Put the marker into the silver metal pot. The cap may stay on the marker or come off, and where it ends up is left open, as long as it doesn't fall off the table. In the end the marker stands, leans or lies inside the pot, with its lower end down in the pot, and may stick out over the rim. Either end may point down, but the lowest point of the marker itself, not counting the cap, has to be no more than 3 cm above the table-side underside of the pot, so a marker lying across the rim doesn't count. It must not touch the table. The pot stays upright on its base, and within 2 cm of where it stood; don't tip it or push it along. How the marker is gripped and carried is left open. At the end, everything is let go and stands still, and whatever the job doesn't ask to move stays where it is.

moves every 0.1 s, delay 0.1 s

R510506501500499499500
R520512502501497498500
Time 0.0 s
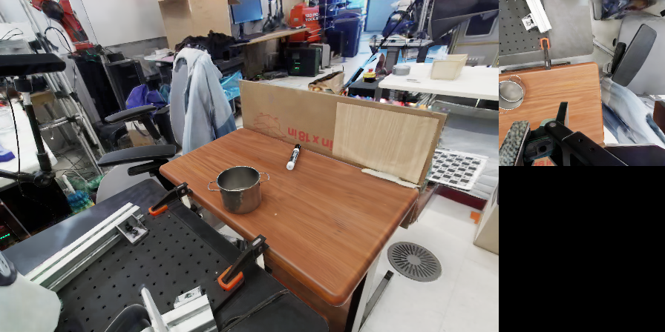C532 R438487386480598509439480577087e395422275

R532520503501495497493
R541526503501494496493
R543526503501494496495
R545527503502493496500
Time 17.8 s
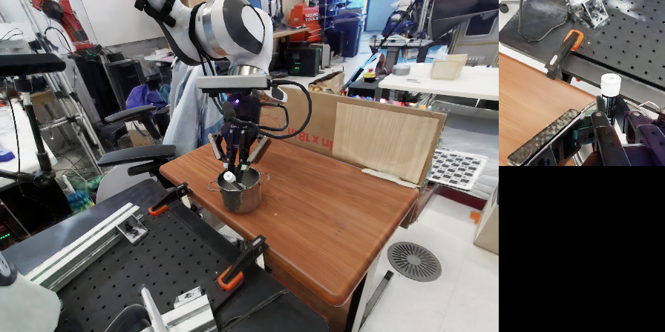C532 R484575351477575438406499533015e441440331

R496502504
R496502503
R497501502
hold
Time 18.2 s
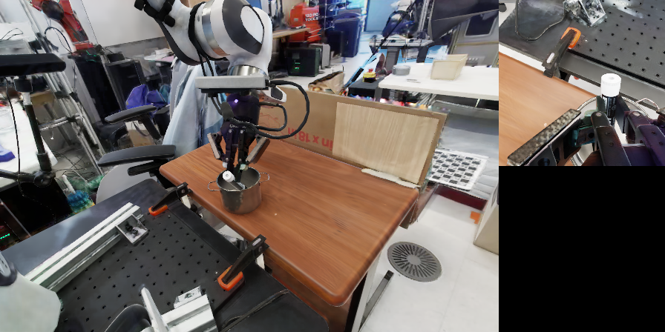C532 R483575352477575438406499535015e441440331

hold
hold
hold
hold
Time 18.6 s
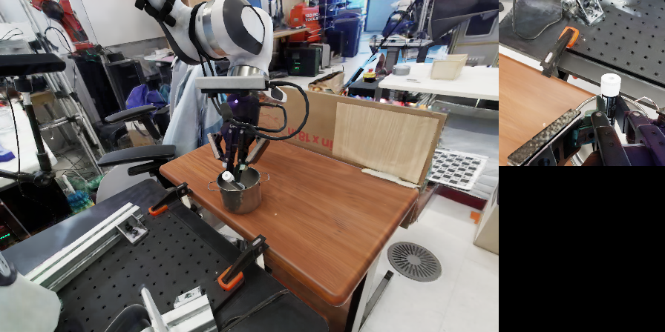C532 R483575352476576439407499536015e441440330

R499500499500499500525
R499500499500499500525
R500500499500500500525
R500500499500500500515
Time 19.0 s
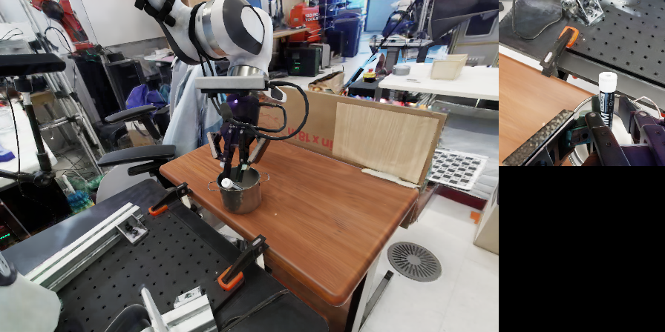C532 R483575353476576439407499535030e441440330

R500500499500500500506
hold
hold
hold
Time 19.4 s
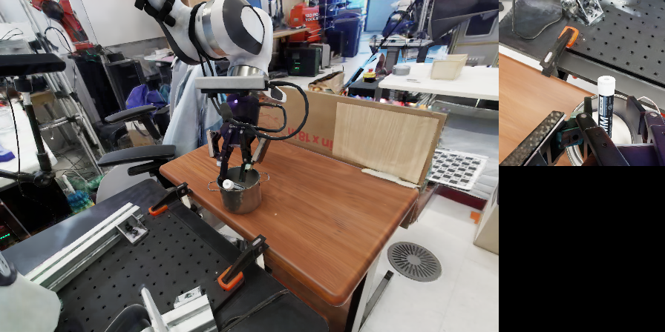C532 R483575353476576439407499535040e441439330

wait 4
R501492502
R502484504
R503469507
R504456510
R503442510500499501524
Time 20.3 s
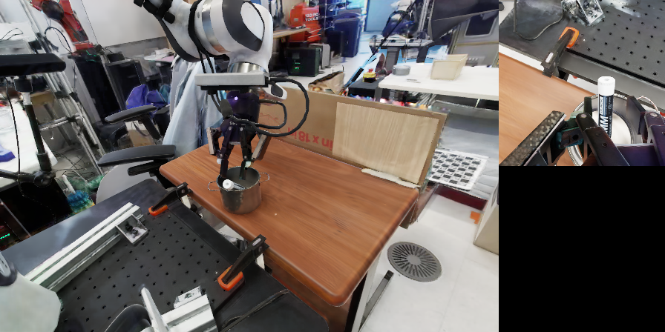C532 R484573353476576439407499536040e440438329

R502435509500499501524
R500439507500499501540
R499446505500498502534
R498464502499498502524
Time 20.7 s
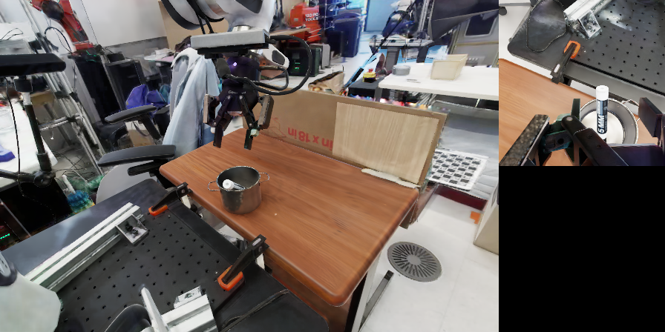C532 R485557356476577440407500537068e437434324

R498479501499498502515
R498489501499498502505
R498494501498498502500
R497494501498498503500
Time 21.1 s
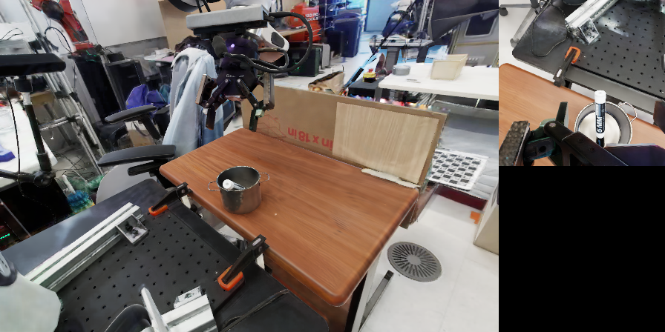C532 R485551356477577441407500537087e435431321

R498494501498498502500
R499495502
R500496503
R501498502
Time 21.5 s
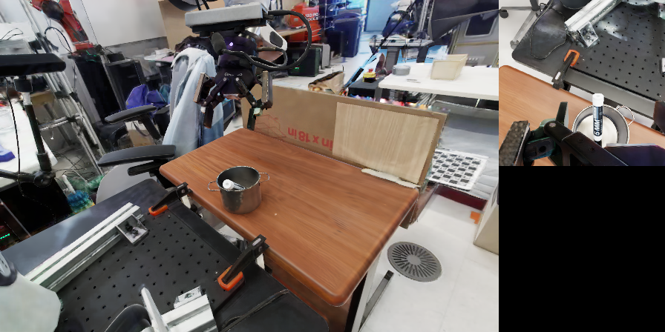C532 R484550356476576440407499536087e435431321

hold
R502501500
R502502500
R501502500
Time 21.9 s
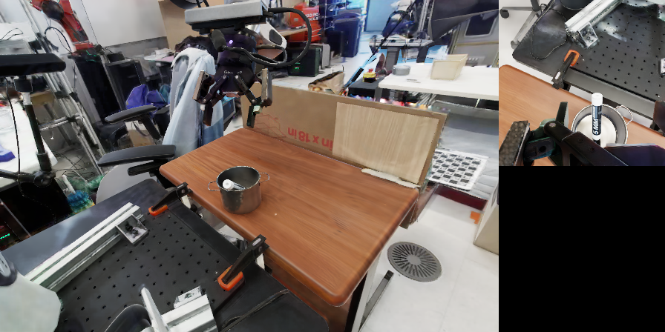C532 R484549356476576439406499535087e435432322

hold
hold
hold
hold
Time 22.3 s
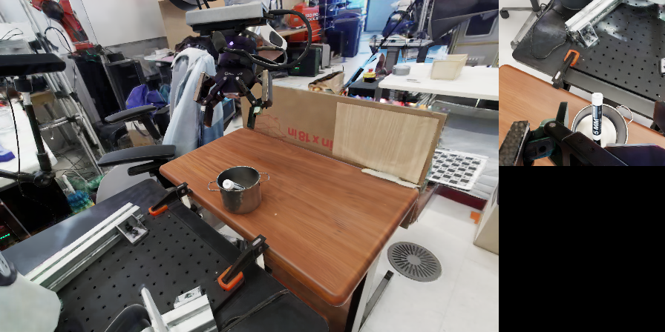C532 R484550356476576439406499535087e435432322

hold
hold
hold
hold
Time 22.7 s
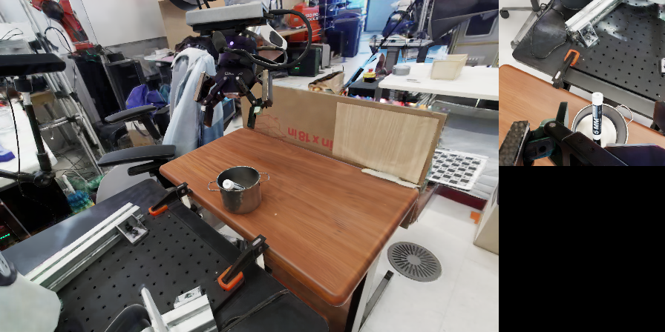C532 R484550356476576439406499535087e435432322

hold
hold
hold
hold
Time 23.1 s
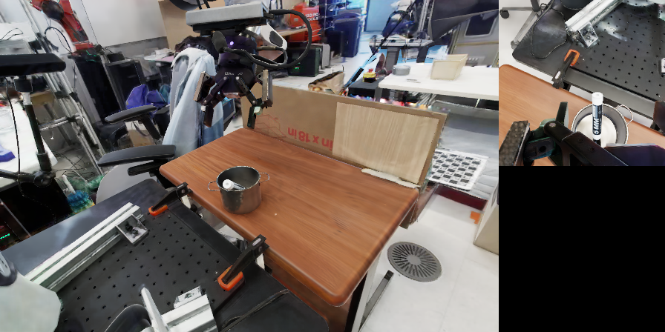C532 R484550356476576439406499535087e435432322

hold
hold
hold
hold
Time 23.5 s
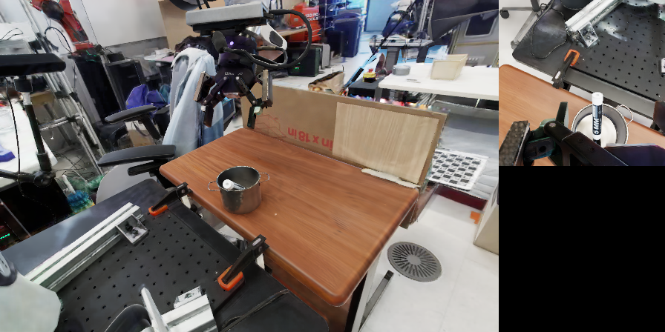C532 R484550356476576439406499535087e435432322

done
